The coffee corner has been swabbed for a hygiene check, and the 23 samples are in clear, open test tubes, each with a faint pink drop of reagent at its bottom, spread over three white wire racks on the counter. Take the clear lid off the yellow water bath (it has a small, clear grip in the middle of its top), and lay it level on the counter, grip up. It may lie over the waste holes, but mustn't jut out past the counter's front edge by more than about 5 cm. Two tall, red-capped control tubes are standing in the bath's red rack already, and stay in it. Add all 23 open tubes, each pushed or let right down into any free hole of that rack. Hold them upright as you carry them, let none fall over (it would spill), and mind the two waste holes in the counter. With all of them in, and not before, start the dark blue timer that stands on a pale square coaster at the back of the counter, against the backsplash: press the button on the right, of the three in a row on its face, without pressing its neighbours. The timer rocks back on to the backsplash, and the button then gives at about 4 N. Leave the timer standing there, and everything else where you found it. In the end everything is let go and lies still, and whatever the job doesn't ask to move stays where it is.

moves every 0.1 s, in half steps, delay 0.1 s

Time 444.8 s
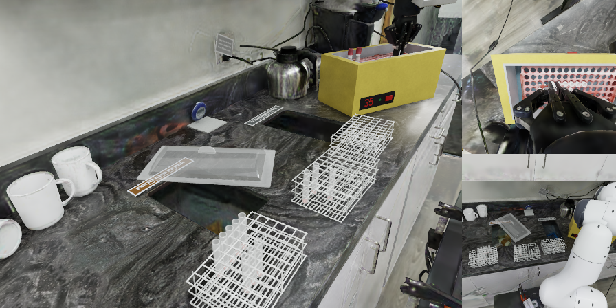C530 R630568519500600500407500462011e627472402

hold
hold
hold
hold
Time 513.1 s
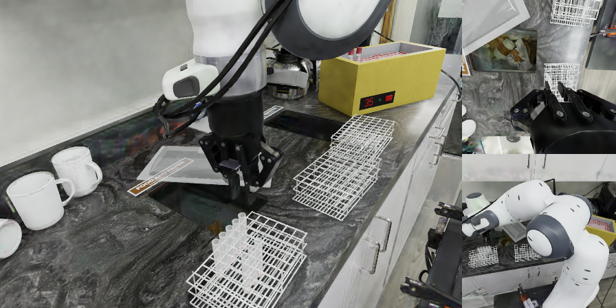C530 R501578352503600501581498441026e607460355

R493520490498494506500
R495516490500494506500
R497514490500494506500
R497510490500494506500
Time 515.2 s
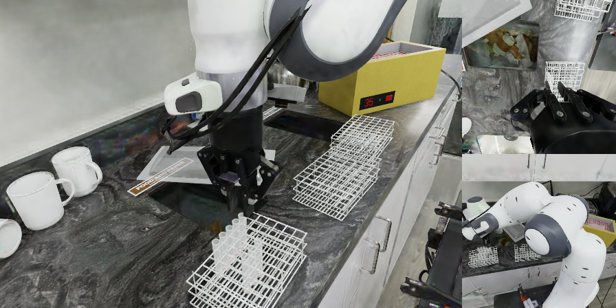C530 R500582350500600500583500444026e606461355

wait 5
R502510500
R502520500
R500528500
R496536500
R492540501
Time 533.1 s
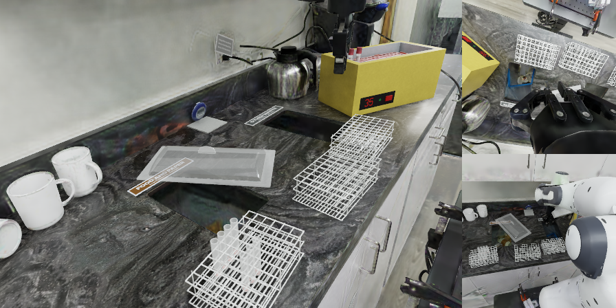C530 R557554432501600498463499407027e640452354

R398520345504478504500
R398520345504460504500
R396522347502444504500
R394522347502428504500
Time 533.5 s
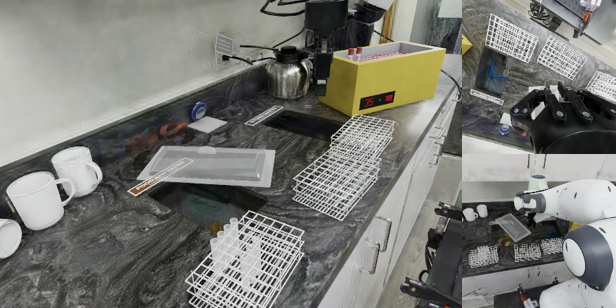C530 R541557407502600499481500402027e638452351

R389526350500418504500
R385528354500414502500
R379528355498410502500
R375526359498410502500
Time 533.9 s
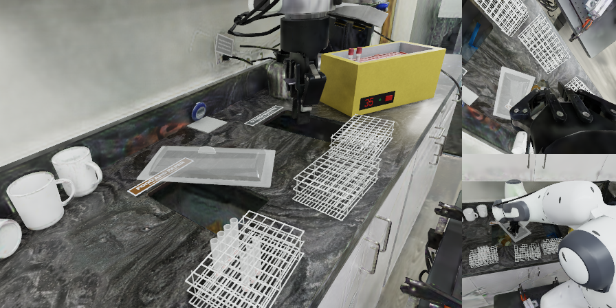C530 R527561383501600501522500403027e634452350

R371526361498412500500
R380524375500420500500
R385522388502426500500
R403528411502434502500
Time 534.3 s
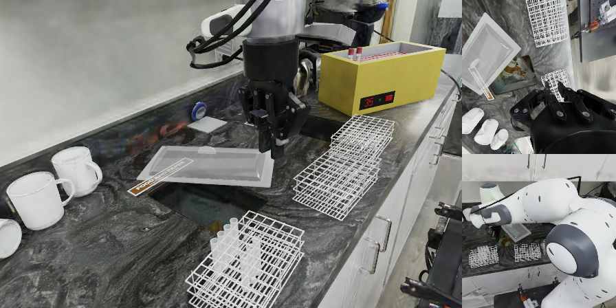C530 R512564360500600499562499422027e623454352

R414534428502440502500
R434550453502460502500
R447562468502476502500
R461562485502488502500
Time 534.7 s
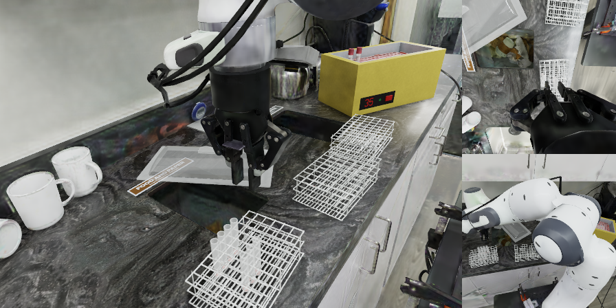C530 R502570349501600499581499441027e613457353

R469556492502494502500
R476542498
R478532500
R480522499
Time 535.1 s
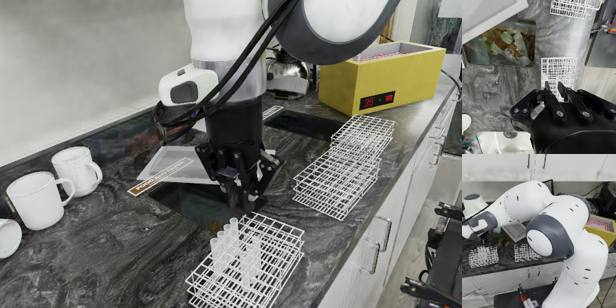C530 R500579347501600498583498444027e607460355

R482516499
R484512501
R484510501
R486506501
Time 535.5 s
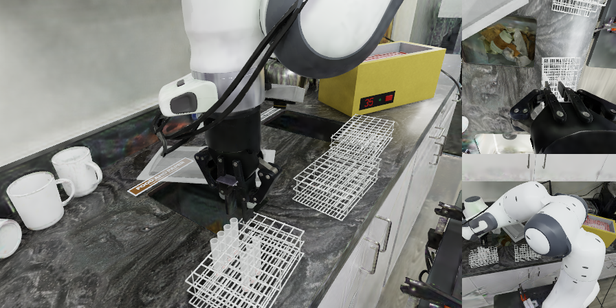C530 R500581347501600498583498444027e605461355

R486504501
R486502501
R486502501
R486500501
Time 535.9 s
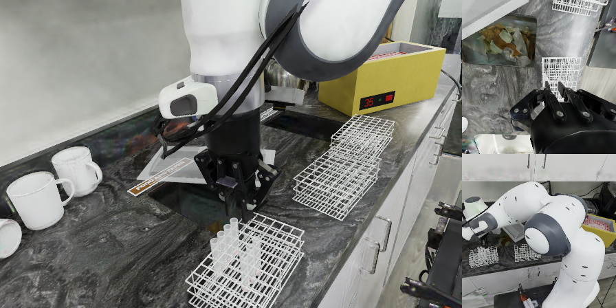C530 R500582347501600498583498444027e605461355

R488500501
R490500501
R494500500
R496500502
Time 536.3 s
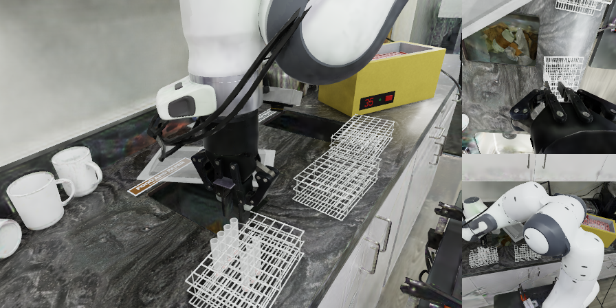C530 R498582347500600500584500445027e604461355

hold
hold
hold
hold
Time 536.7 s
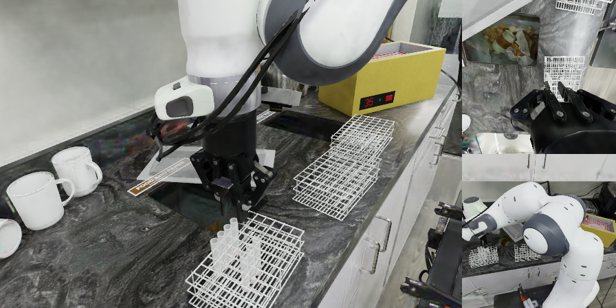C530 R498582347500600500583500444027e604462355

hold
R498504502
R494506504500496500500
R494512504
R494518502
R496524502
R498530502
R498532502
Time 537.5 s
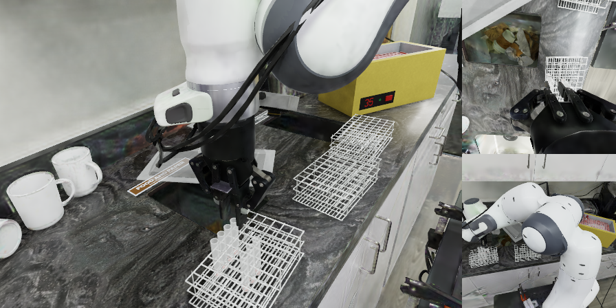C530 R497585348500600500583500445027e602463356

R500532500
R500526500
R502520500
R502512500
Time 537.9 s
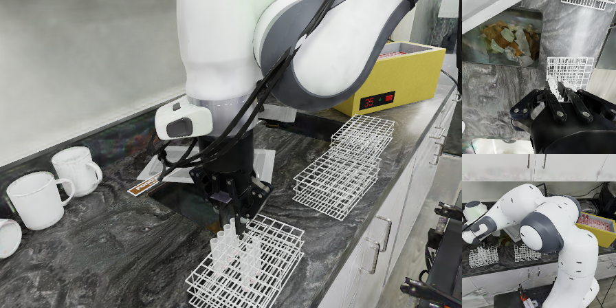C530 R497589348500600500584500445027e600464356

R502506500
hold
hold
hold
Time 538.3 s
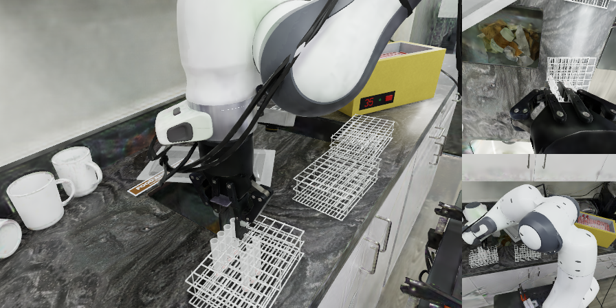C530 R497590348500600500584500445027e599464356

hold
R504500502
R504500502
R504500502
R504500500
R504500500
R504500500
R504498500
R504498500
R502496500
R502496500
R502496500500500500473
R502496500500500500473
R502496502500500500476
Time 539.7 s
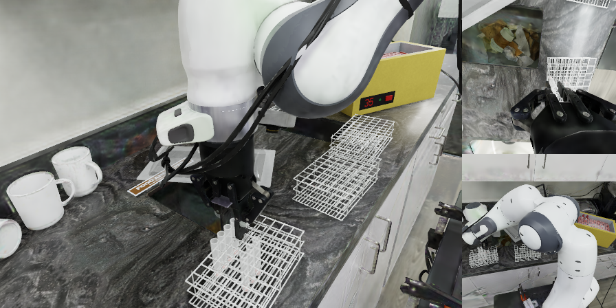C530 R497591348500600500584500445019e599464356

R502496500500500500486
R502496500500500500488
R502498500500500500488
R502500500500500498488
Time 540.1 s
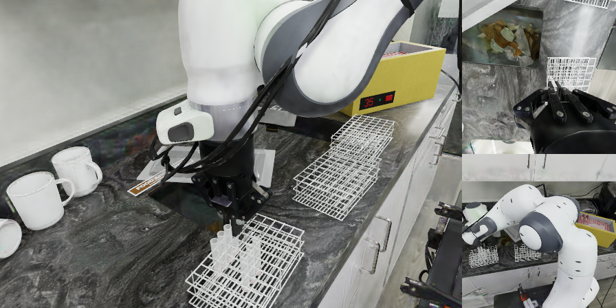C530 R497590348500600500584500445011e599464356

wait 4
R504482498
R508464495
R506444496
R506430494
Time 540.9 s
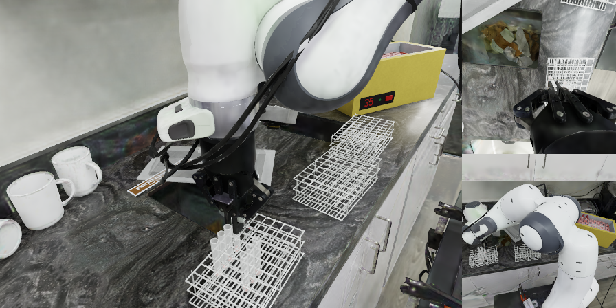C530 R498588348500600501584500445011e601463356

R503424492
R501422490
R497424490
R495426490
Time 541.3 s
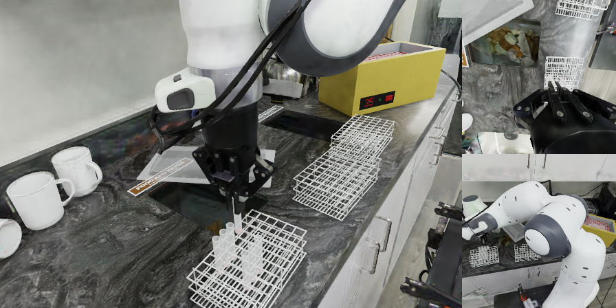C530 R499578349500600502583501445011e606460354

R498406494
R500386498
R527388538496506500490
R556398578496514500490
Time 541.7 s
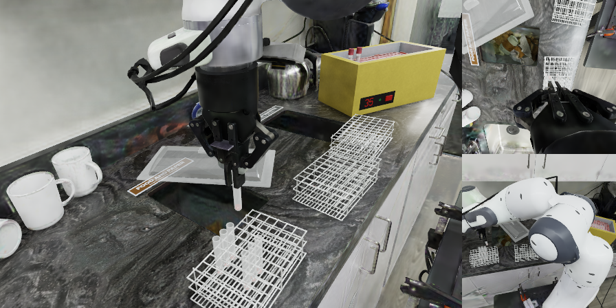C530 R499565349500600502583501444011e612458353

R585428616496522500490
R605454639496526500490
R617472644496526500490
R621480641496526500490
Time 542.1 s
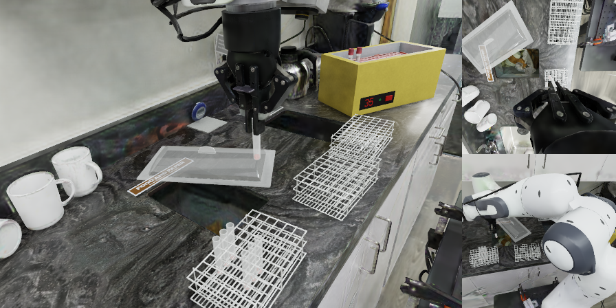C530 R509554366501600502576501435011e624454352

R623480637496526502490
R620478635496526502490
R618476634496526502490
R616476634496526502490
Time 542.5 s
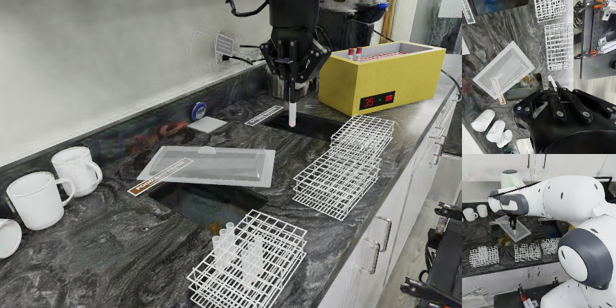C530 R527551390501600502565501424011e635452351

R612476634496536502490
R610478636496548502490
R609478640498562502490
R609478642498574502490
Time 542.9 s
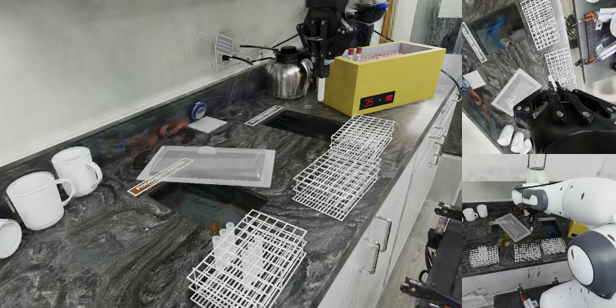C530 R544547412501600500548500412011e643452350

R607478642500584500490
R607478642500588498490
R603476647502588498490
R601472651502588498490
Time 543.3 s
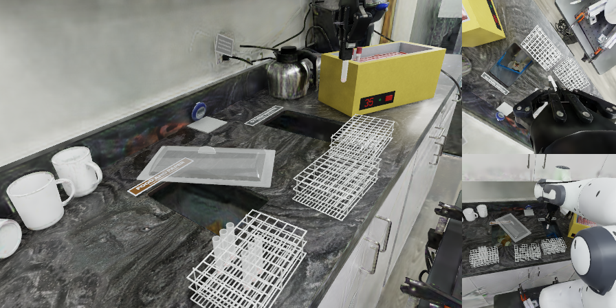C530 R562545433499600500509500400011e645452350

R598472657500590496490
R596474661498590496490
R595480665498590494490
R593486670498588494490
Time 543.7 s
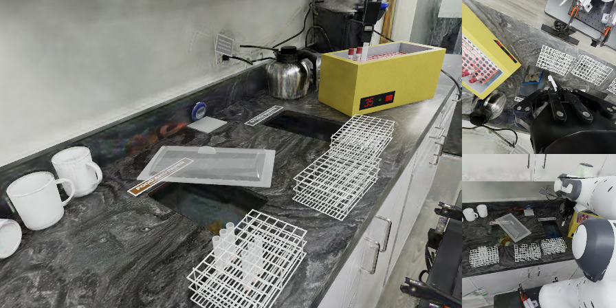C530 R579540454498600501464500407011e644452354

R593492670498578494490
R593496672498570494490
R595498673496564496490
R593498674496562496490
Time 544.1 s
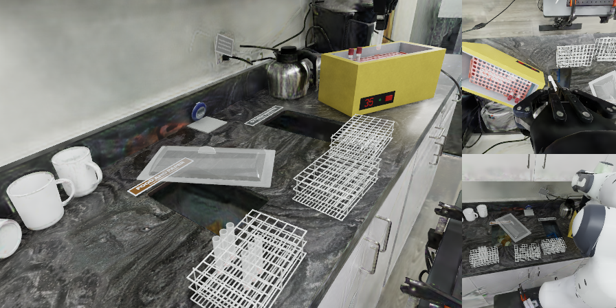C530 R596538476499600502432501427011e640453363

R589502672496560498490
R583504668496560498490
R563530642496548498490
R547554619496538498490
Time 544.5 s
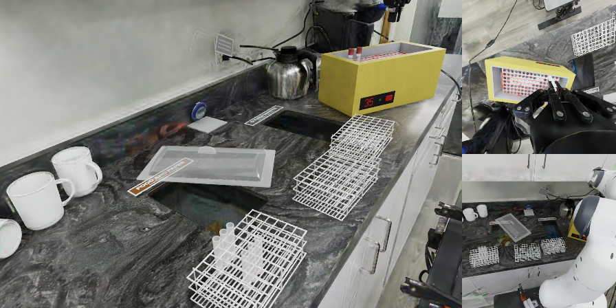C530 R613537497499600502413500450011e635457377

R520574583496524498490
R504580558496514498490
R493570543498508500490
R493558535
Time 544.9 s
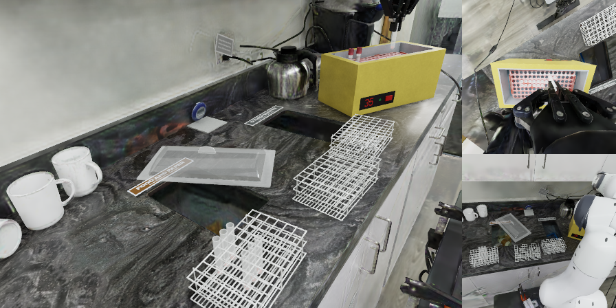C530 R618547506501600499408500461011e631461387

R492544529
R494536527
R496532522
R495530520
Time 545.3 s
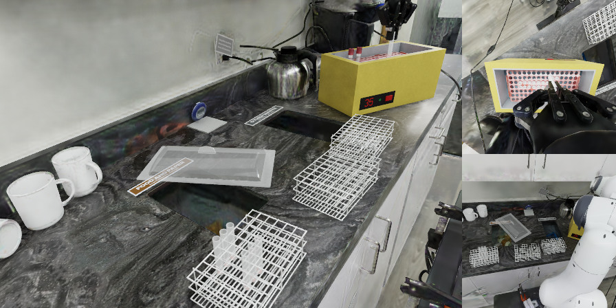C530 R617552507501600499408500461011e630463390

R495528518
R495526516
R495522516
R495520516
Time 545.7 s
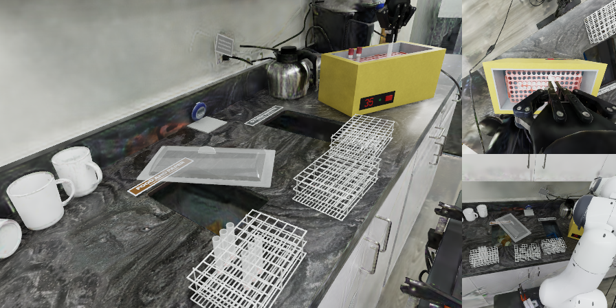C530 R618554508501600499408501461011e630464391

R495518516
R495516516
R497514514
R497510510
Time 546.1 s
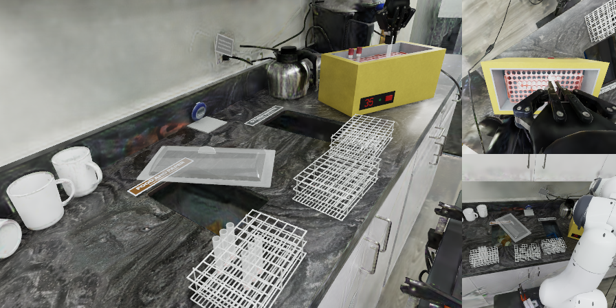C530 R617555509500600499407500462011e629464391

R497504508
R496498504
R496494504
R498494504
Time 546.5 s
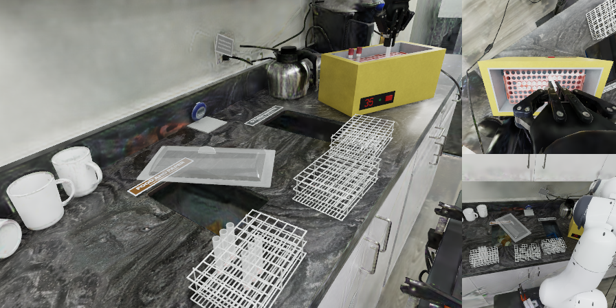C530 R617557509500600500407500463011e629464392

R498494502
hold
hold
hold
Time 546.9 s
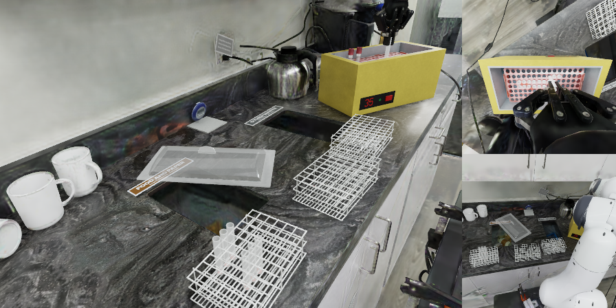C530 R617556510500600500407500463011e629465392

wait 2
R500502500
R500504500
R500506500
R500508500
R500510500
R500512500
R500512500
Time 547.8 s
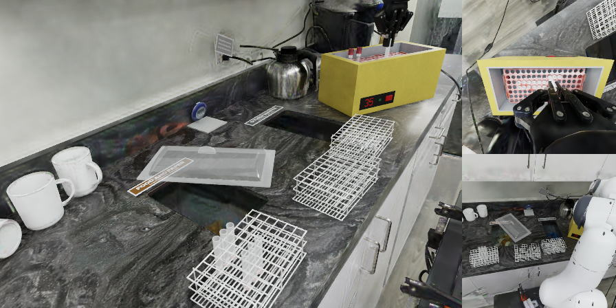C530 R617557510500600500407500463011e629465393

R500514502
R500516502
R498520502
R500516502
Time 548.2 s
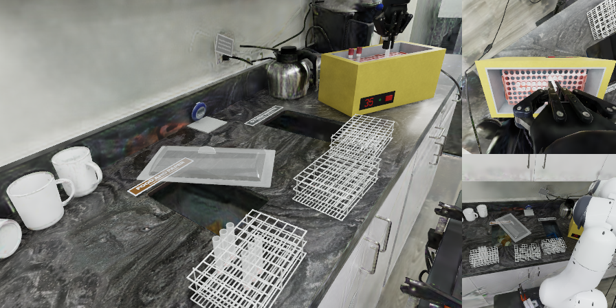C530 R617559510500600499407500463011e629465394

R500518502
R500520502
R498518500
R498520500
